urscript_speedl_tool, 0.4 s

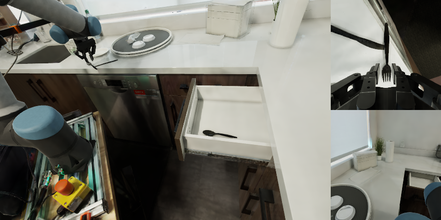R -543 369 955, -23 94 25, -74 0 -67, 23. Camera 420, -11 67 73, 99 16 0

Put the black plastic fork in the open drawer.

speedl(in_tool([0.005, 0.002, 0.019, 0.00, 0.00, 0.00]), a=5)
rq_move(187)
